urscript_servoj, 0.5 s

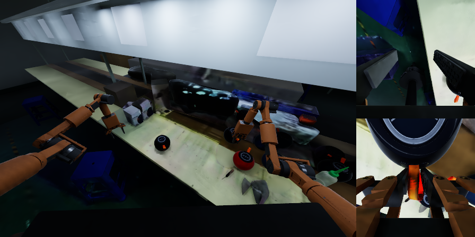R joints 149 -77 -85 -57 6 114 -1, 576 -414 122, 6 3 -100, -18 -98 -4, 20. L joints -147 -74 132 -49 -43 92 -57, 646 455 147, 1 0 -100, 63 -77 0, 70. Torso joints 90. Base. Camera 53 -2 789, 77 0 -64, -2 -100 -3
servoj([2.5998, -1.3367, -1.4895, -0.9914, 0.1048, 1.9860, -0.0102]) # right
rq_move(184) # right
servoj([-2.5641, -1.2845, 2.3091, -0.8608, -0.7424, 1.6126, -0.9968]) # left
rq_move(8) # left
set_torso([0.090])
set_base([0.000, 0.000, 0.0000])

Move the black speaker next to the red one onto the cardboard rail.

servoj([2.6599, -1.4070, -1.3305, -0.7239, -0.1461, 1.8286, -0.0990]) # right
rq_move(255) # right
rq_move(0) # left
set_base([0.000, 0.000, 0.0001])
